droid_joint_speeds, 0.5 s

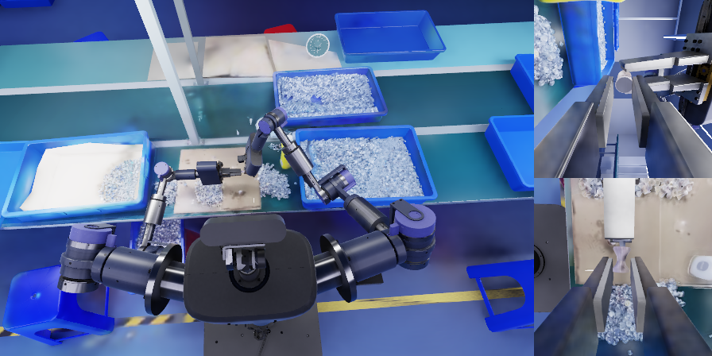R joints 151 -96 -108 -67 32 114 -43, 467 24 170, -1 29 -96, 100 0 -1, 13. L joints 65 95 -96 -76 -82 79 -10, 466 62 158, -1 -100 0, -1 0 100, 14. Camera -189 -37 1286, 48 -2 -88, -6 -100 -1

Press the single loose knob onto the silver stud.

[0.00, 0.00, 0.00, 0.00, 0.00, 0.00, 0.00, 0.91, -0.01, 0.01, 0.00, 0.01, 0.00, -0.01, 0.01, 0.90]
